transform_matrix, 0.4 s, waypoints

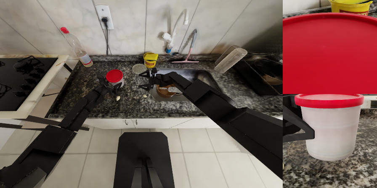R 577 29 90, 2 100 -1, 100 -2 0, 98. L 574 198 91, 82 -56 -10, -57 -82 0, 87. Base. Camera 219 24 520, 50 0 -87, -1 -100 0
right matrix: 0.001 1.000 0.020 0.577 0.013 -0.020 1.000 0.029 1.000 -0.001 -0.013 0.090; gripper: 0.098
left matrix: 0.078 -0.565 0.821 0.574 -0.059 -0.825 -0.562 0.198 0.995 -0.004 -0.098 0.091; gripper: 0.087
base: 0.000 0.000 0.000

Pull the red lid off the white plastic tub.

right matrix: -0.002 1.000 0.020 0.581 -0.004 -0.020 1.000 0.035 1.000 0.002 0.004 0.090; gripper: 0.099
left matrix: 0.058 -0.756 0.652 0.578 -0.092 -0.655 -0.750 0.138 0.994 -0.017 -0.107 0.076; gripper: 0.047
base: 0.000 0.000 0.001
